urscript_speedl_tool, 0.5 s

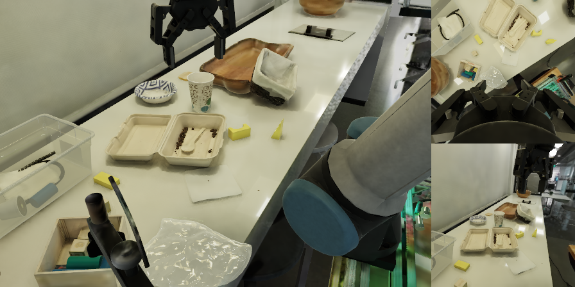R -35 228 609, 1 100 0, 89 0 45, 85. Camera 580, 0 56 83, 100 0 0

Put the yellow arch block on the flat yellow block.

speedl(in_tool([0.073, 0.085, 0.065, 0.00, 0.01, -0.29]), a=5)
rq_move(32)
